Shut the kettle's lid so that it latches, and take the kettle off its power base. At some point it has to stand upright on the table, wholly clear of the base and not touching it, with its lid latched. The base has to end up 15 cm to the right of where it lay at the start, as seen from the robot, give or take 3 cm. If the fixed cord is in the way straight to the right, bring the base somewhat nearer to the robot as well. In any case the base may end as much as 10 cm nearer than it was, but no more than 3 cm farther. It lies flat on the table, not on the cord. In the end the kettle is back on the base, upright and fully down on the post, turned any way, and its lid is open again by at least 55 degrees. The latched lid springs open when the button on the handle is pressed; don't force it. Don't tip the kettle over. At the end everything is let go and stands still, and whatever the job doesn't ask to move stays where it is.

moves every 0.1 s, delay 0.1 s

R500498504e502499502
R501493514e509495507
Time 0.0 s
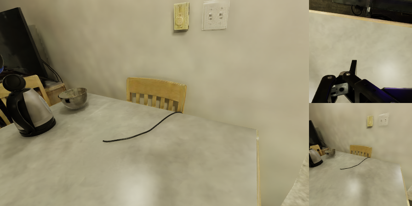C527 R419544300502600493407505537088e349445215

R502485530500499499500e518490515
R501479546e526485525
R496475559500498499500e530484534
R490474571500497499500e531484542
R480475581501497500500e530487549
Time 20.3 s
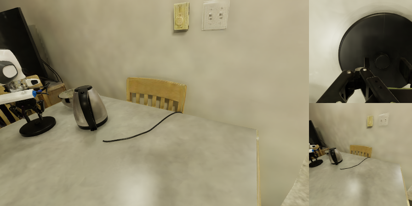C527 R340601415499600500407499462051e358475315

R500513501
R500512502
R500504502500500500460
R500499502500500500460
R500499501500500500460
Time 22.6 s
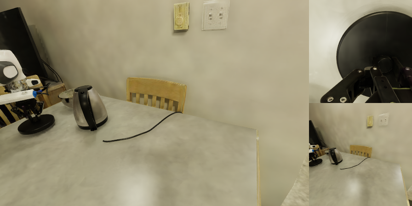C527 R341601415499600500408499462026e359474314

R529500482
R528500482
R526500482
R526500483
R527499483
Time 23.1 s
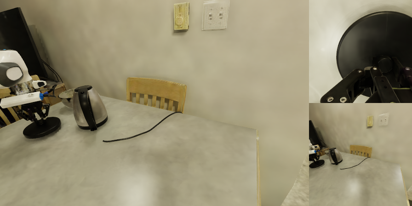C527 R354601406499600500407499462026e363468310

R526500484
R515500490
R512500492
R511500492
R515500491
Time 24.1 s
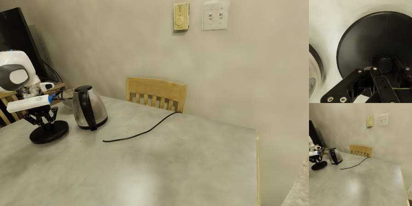C527 R369602396499600500407499462026e369463306

R504508499
R503507499
R503507499
R502504500
R500502501
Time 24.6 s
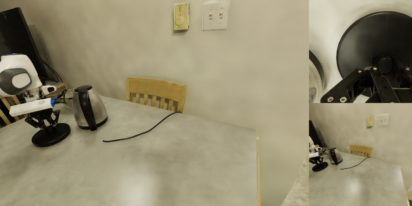C527 R371605395499600500407499462026e370464306

hold
hold
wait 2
R500500501500500500525
R500499501500500500525
R500491501500500500525
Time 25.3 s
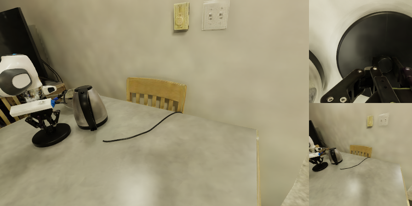C527 R371605396499600500407499462030e370463306

R501482500500500500517
R508466500500500500508
R514456501
R522452503499500500514
R524454504499500500514
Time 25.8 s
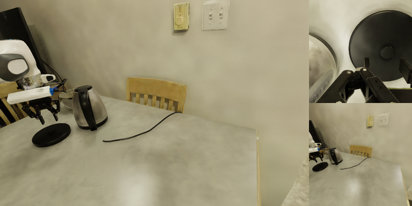C527 R375590397500600501407500462052e371458300

R525455506499500500512
R526455505
R527455506
R528457507
R528469507
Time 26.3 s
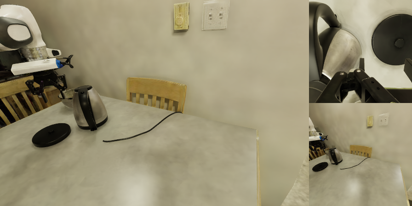C527 R389566401500600501407500462065e374452293

R528479506
R529489507
R529493509
R517497505
R514499504
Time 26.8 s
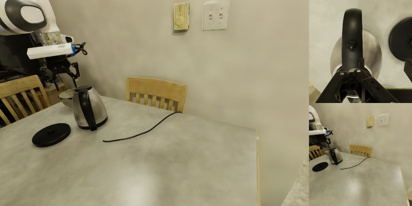C527 R405557405500600501407500462065e378453294

R515499504
R519499505
R514500503
R508499502
R508499502
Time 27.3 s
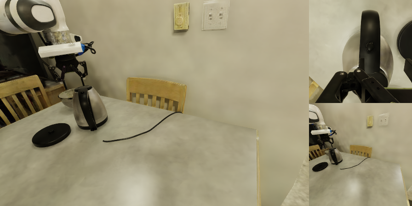C527 R411556407500600501407500462065e380456296

R509500502
R508500502
R507499501
R507499501
R507500501
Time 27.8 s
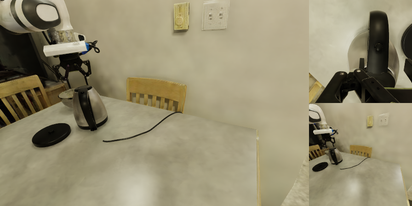C527 R415556408500600501407500462065e381457297

R504500500
hold
hold
hold
R500513498
R500525498
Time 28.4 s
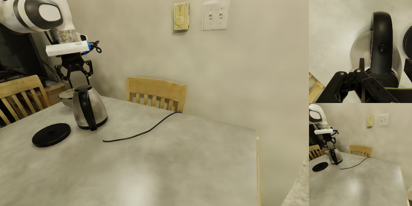C527 R416557408500600500407500462065e382458298

R500535500
R501534501
R501527500
R501525500
R501513500500501500460
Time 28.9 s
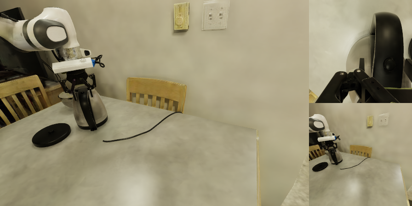C527 R416573408500600500407500462065e383461302

R500504501500501500460
R500497500500500500460
R499498499500500500460
R499501500500500500460
R500501500500500500461
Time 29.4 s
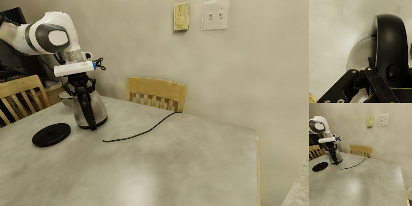C527 R416574408500600500407500463039e383462303

R500495500500500500461
R500490500500500500461
R500480500
R500470501
R501469501
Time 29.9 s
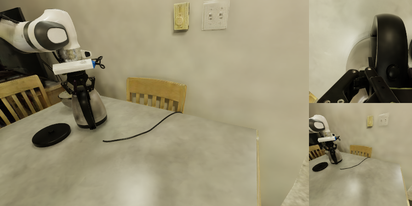C527 R416569408499600500407499463039e383461302

R500475500
R501487500
R501492501
R501495501
R501495501
